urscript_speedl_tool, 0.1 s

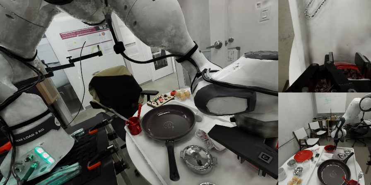R 242 417 243, 3 100 4, -40 -2 92, 44. Camera 472, -10 35 93, 96 27 0

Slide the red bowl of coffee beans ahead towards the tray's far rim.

speedl(in_tool([0.000, 0.004, 0.003, -0.01, -0.01, 0.05]), a=5)
rq_move(127)
